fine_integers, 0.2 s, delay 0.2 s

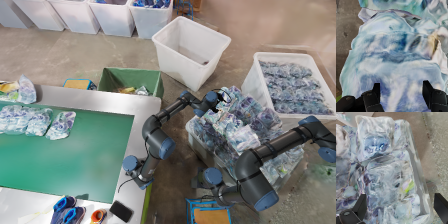R 202 -873 490, 15 -21 -97, -82 -58 0, 88. L 528 -279 273, 25 -22 -94, -67 -75 0, 55. Camera -172 -1 1428, 47 7 -88, 14 -99 0
20182,-87311,49036,26671,-13846,3457,8758,52811,-27897,27309,27843,-10630,4785,5478

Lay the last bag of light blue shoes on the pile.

20164,-87324,49034,26678,-13838,3473,8760,52420,-27412,29616,27840,-10614,4793,5478
